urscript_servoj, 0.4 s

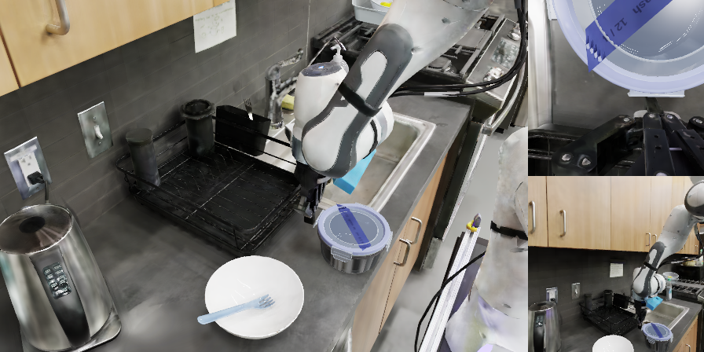R joints 22 0 -34 -157 -1 158 -13, 386 -81 65, -1 -1 -100, -5 100 -1, 0. Camera 107 600 726, 40 -69 -60, -87 -50 0
servoj([0.3918, -0.0002, -0.5971, -2.7458, -0.0205, 2.7549, -0.2352])
rq_move(255)

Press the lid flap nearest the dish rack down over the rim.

servoj([0.3919, -0.0016, -0.5990, -2.7764, -0.0002, 2.7961, -0.2762])
